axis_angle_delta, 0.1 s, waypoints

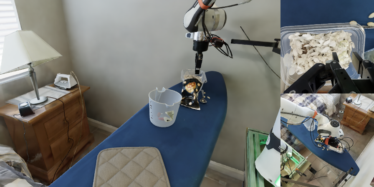R 365 -419 102, 0 0 -100, -21 98 0, 30. Camera 202 590 432, 41 -80 -43, -89 -45 -1

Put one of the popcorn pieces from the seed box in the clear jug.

position: -0.1 0.2 -0.2; rotation: 0.11 0.24 -0.97 5.2; gripper: 2.2
